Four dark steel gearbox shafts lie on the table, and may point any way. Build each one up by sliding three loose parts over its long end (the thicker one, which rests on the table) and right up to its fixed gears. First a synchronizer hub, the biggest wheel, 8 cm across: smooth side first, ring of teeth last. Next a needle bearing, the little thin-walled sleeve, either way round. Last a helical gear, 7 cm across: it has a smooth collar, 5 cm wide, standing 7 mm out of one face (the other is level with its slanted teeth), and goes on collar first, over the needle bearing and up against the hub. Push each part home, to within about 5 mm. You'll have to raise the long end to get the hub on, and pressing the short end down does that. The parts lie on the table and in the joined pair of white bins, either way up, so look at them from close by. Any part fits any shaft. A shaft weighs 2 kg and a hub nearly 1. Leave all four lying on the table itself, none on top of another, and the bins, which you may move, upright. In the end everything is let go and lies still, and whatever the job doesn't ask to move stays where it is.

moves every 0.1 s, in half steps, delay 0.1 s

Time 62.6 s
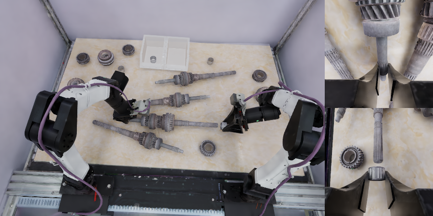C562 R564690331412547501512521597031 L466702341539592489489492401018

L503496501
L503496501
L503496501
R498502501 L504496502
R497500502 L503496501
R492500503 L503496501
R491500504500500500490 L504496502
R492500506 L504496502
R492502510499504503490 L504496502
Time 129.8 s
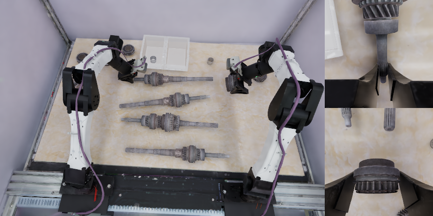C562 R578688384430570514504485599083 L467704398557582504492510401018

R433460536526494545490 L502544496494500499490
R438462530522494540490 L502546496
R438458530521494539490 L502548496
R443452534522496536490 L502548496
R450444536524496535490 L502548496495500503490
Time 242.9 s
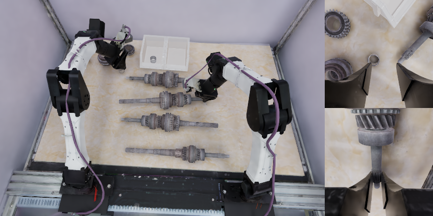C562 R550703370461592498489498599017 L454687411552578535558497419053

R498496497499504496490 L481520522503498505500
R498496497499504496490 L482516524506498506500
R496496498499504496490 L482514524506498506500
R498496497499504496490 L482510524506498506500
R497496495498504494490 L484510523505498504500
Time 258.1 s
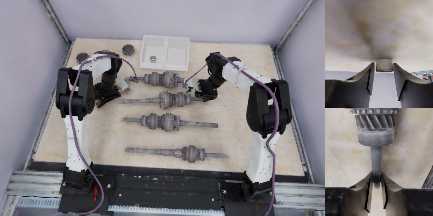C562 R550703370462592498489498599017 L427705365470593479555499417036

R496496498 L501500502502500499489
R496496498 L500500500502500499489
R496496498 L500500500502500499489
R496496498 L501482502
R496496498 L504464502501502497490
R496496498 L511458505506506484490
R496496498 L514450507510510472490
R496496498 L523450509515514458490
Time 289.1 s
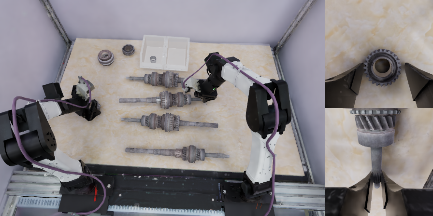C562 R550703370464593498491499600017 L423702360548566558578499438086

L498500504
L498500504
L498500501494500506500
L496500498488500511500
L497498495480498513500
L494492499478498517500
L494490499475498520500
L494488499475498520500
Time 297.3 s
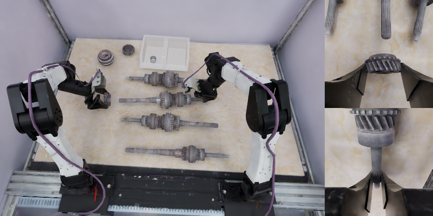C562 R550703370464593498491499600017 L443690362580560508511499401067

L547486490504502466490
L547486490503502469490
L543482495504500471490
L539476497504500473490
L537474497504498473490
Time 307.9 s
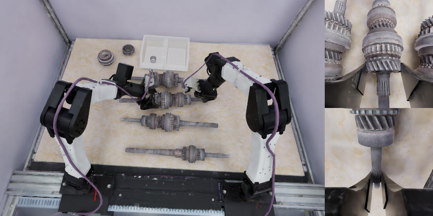C562 R550703369464593498492499600017 L498694364588546507509498400067

L518506502
L514504503
L511504502
L511504502
L511504502
L511504502
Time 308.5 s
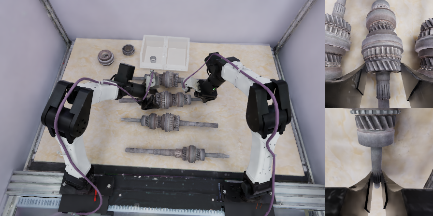C562 R550703369464593498492499600017 L499694364588546506508498400067

L511504502
L511504502
L509504503
L509504503
L509504503
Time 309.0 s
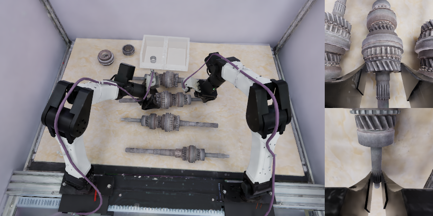C562 R550703369464593498491499600017 L500694364588547507509497401067

L509504503505500504490
L509504503507500503490
L509504503507500503490
L509504503507500503490
L509504503507502503490
L509504503507502503490
L509504503507502503524
L509504503507500503524
L507504503505500504522
L483520500494494506500
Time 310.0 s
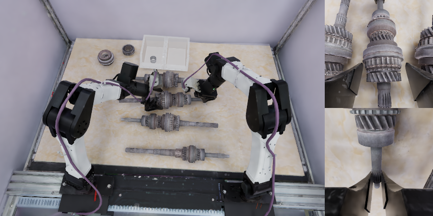C562 R550703369464593498491499600017 L504691365589544506506502400089

L466528499490492510500
L467528498490492510500
L472528495490492510500
R500500500500500500534 L483504490490496510500
R501500502500500500534 L490480485490498507500
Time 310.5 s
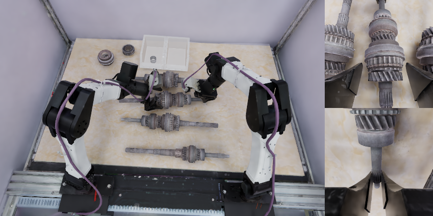C562 R550703369464593498491499600018 L503692365589545507508501400090

R501492502503500501531 L477454499492496506500
R518488505506502494500 L463426520498492504500
R529484507506504491500 L457410536504490499500
R531478506508504490500 L444414545507486500500
R531472506509504489500 L439430542504488499500
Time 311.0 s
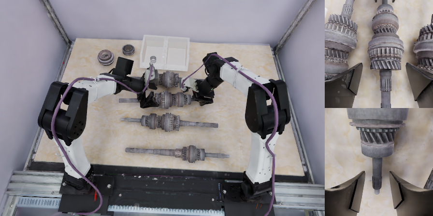C562 R546702369458591497489499599050 L495685368587549510514495401090

R532468508510504490500 L433444540503488501500
R532466505510504490500 L431446544503488501500
R532468505510504490500 L432448546504488499500
R533470502510504490500 L435450547503490498500
R533476502508504490500 L456462532503494498500
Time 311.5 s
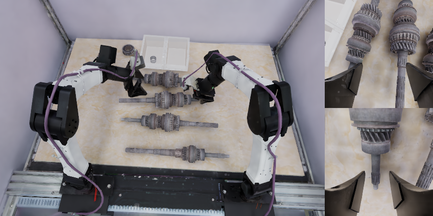C562 R545698370457590500489495599050 L482679377584550519525495403090

R533476502508506490500 L456470532502494496500
R532476505509506489500 L455480533499494496500
R532474505510506490500 L443480544499492496500
R532476505509506489500 L457482536499496496500
R537458487503508486500 L453484537499494496500
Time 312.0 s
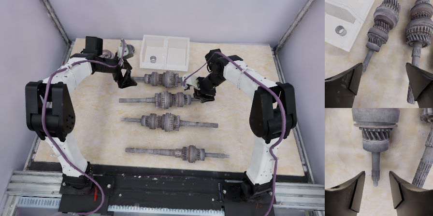C562 R545695369456590503490492599050 L468674387581551529536497407090

R540442470498510482500 L456486535499494496500
R545426453493512478500 L447484543501492494500
R544432458493512478500 L462486533501496494500
R549438447490514475500 L453488537501494494500
R554450434488516472500 L454490539498494494500
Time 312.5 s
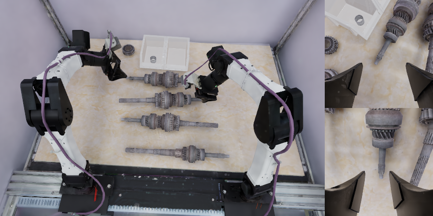C562 R545687365457590502490493599050 L458673394578552536543497410090

R563454414483520468500 L443488548501492494500
R559464426486518468500 L461490536500496493500
R562474417485518467500 L453492534500494493500
R564486413482520466500 L454492536498494494500
R567492399481520465500 L443492548501492494500
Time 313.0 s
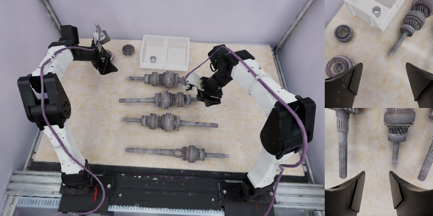C562 R547679354462592498495499600050 L447672403575552542551497414090

R562490420485518467500 L460494537501496494500
R562490420486518468500 L466498528501496494500
R560494418486518468500 L475498524501498494500
R564502401484518465500 L476494528504498495500
R562504395484518465500 L472494533504496495500
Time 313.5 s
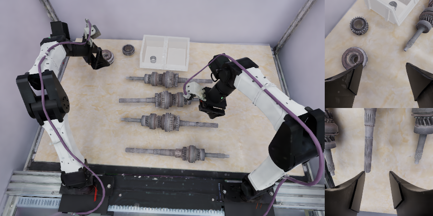C562 R550677339468594492501509600050 L437672410571552547556498417090

R562506395485518467500 L469498533504496495500
R561510401485518467500 L465498534502494496500
R559522405488518467500 L460500541507492496500
R553530406490516468500 L459502550511490498500
R549530426494514470500 L465504545511492498500
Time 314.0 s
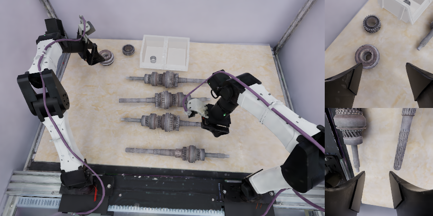C562 R553679319474595484506518598050 L429673416569551552560500420090

R551538439495510472500 L464500551513492498500
R551548451494508470500 L465496555514492500500
R557562445490506468500 L460494559517490500500
R551548461494506470500 L469492547516492502500
R543528485500506476500 L478524532507488500500
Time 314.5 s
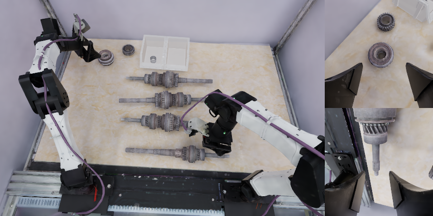C562 R556687304481595474509528596050 L422675424566548558564505423090

R536508507508506480500 L484552523504486499500
R534504511509504482500 L488578518499482498500
R537502509508504480500 L491574511496484498500
R539502507507502481500 L500554514500488500500
R538502506505502479500 L510542518503494501500
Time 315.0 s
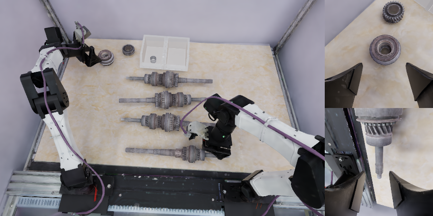C562 R557689303482595474511528595050 L420685425562548562570502428090

R537502504505502482500 L518550512499496498500
R531502503503502483500 L513546505
R526502499501502487500 L519548504
R519500499500502490500 L523546501496500498500
R512500497 L524544503496500498500
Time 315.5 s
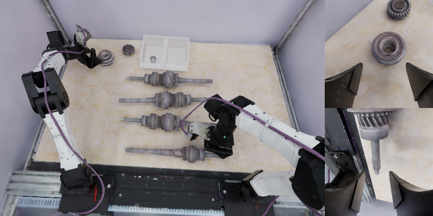C562 R560689304489597477513524596050 L419690426560548564572503431090

R505500497 L524542503
L523544501494500499500
L522542500493500497500
L522540500494500499500
L522538500
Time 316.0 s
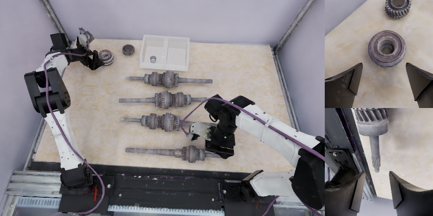C562 R561689304491597477514524596050 L421694427560549563572501430090

L520532501
L517528500
L517526500
L516526499
L516526499
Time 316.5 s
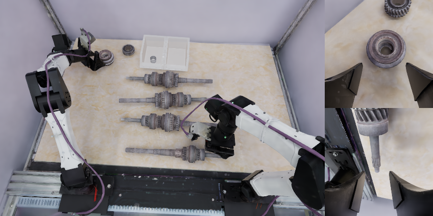C562 R561689304491597477514524596050 L421695427560549563572501430090

L516524499
L513522498
L510514500
L503504501
L497496502
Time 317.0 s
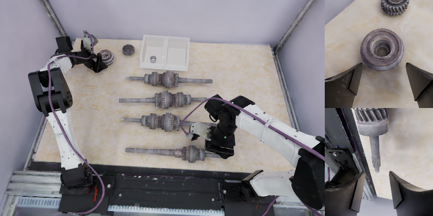C562 R561689303491597477514524596050 L424699426561550562572499430090

L497494502
L496496501
L497496499
L497496499
L497496499
L497496499
L497496499
L497496499
R500508500 L507498510
R499518498 L515500519499498498500
R498526497501500502500 L521500527
R494530502 L529500536
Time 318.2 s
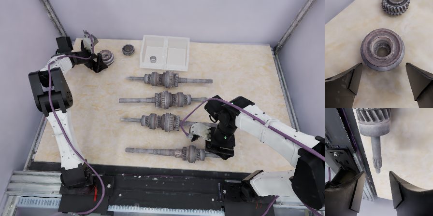C562 R562690302491597475514526596050 L424699427560550562572499431090

R493522507505500504500 L527496533
R491520511508500504500 L527492530
R490518510508500504500 L522490526
R490520510505500504500 L517488529
R490516510505500504500 L518490526
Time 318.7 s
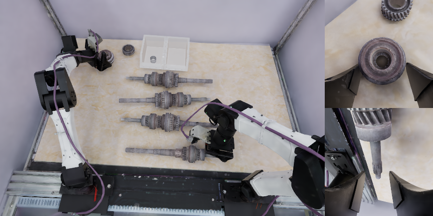C562 R562694302490597476515526596050 L428701430561550562572498431090

R492514506 L513490520
R494516499 L512492514
R497518495501500502500 L510492510
R494514499 L507490510
R493508504 L507490510
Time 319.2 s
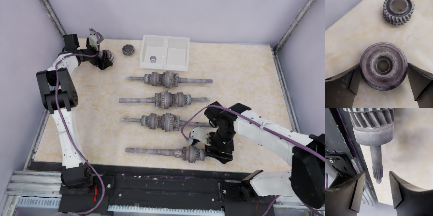C562 R562697300490596475515526595050 L429701432560550562573498431090

R491504508 L508492509
R493504507 L508492509
R493504507 L508498504
R493502504
R493502504
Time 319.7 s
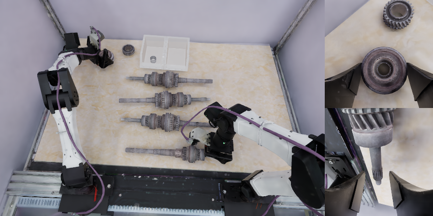C562 R562697301490596476515526595050 L430699434560549563572499431090

R497502502 L496502498
hold
hold
hold
hold
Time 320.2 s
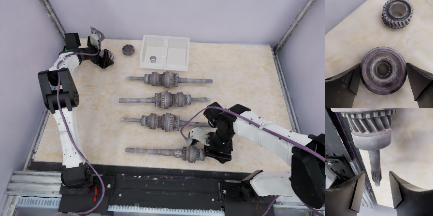C562 R561698301489597477515525596050 L430700433561550562572498431090

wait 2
R500500500499500498460 L497498499501502502475
R500500500499500498460 L497498499501502502475
R500498500499500498460 L498498501503502501481
R500500500499500498483 L500498500501502502482
R500500500499500498483 L500498500501502502482
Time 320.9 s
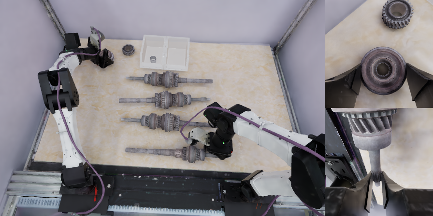C562 R561698301489597477514525596018 L430700433561550562572498431084

R500500500499500498483
R503508501501500509490 L500486500
R507518503502500521490 L501472497
R507526503505500528490 L501460497500500500490
R506530506506500534490 L502448496
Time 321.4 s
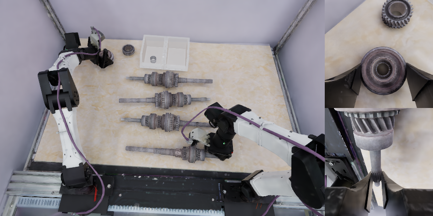C562 R561698300485596475514527595017 L430700433561551561572498430084

R505522511510496525490 L502434496499500498490
R503514515510494515490 L502422496
R503510515512490507490 L503410498
R503510515511490505490 L505398504507500496490
R504514517511490509490 L504388502506500498490
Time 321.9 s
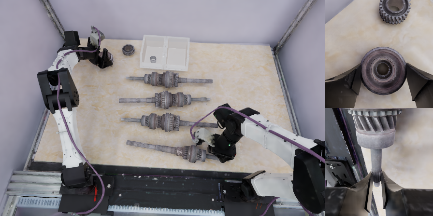C562 R562700299474593474515530594017 L430699430560556557572493431084

R506518515513490515490 L500378500507500500490
R506522515512490521490 L497366492508502509490
R504522517512490521490 L494354487510502515490
R502516518511490517490 L496356498519504514490
R501512516511490509490 L499358513527504508490
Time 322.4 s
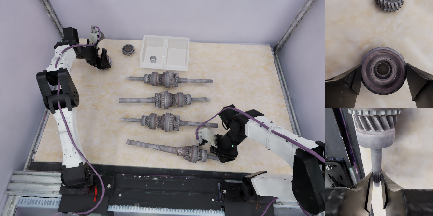C562 R562702299466591475511530595017 L428699423555567549575486435084

R501510516511492505490 L504358524534506504490
R500508514509492503490 L506358527534504501490
R500508514509492503490 L506358527534504501490
R500508514509492503490 L506358527534504501490
R500508514509494503490 L506358527533504499490
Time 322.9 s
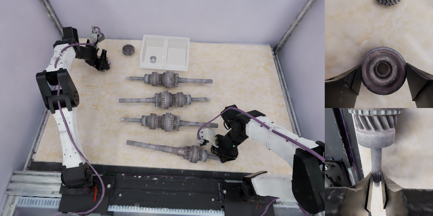C562 R562703299465590475509530595017 L427699422554570547574486434084

R501506512508496502490 L507360529533504499490
R500508510507498507490 L502366503523502509490
R501510509506500513490 L500382471510502518490
R498514508505502514490 L497414435492500524490
R498514508505502511490 L494456412477500530490
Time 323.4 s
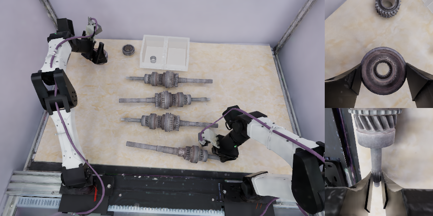C562 R563704300461589476505528596017 L427684422552568552575494434084

R498512508504502509490 L493498396465498534490
R498514508503502508490 L488534382454496536490
R498514508504502507490 L487552402457496529490
R498518508504502507490 L484556397455494530490
R498522508504502507490 L481546397456494532490
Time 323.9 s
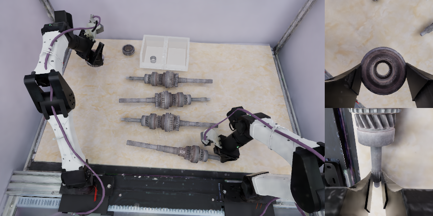C562 R563705300456587477505528596017 L427676409540581543575497434084

R498522508503500505490 L481536411464496529490
R497522509 L483528400461496531490
R497522509 L482524391459496535490
R498520511507500500490 L483530403463496530490
R498518511508500502490 L481534387455496533490
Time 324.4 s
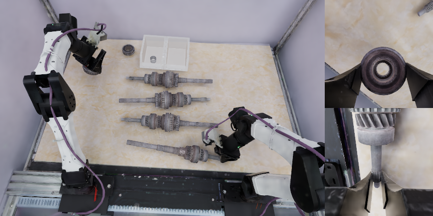C562 R562705300453586477506529596017 L425677398528591531577499436084

R498520511507500500490 L477538378451494535490
R498522508 L475540391455494533490
R498520508 L475540377449492535490
R498516508 L473538371446490539490
R498516508 L472536384451490535490
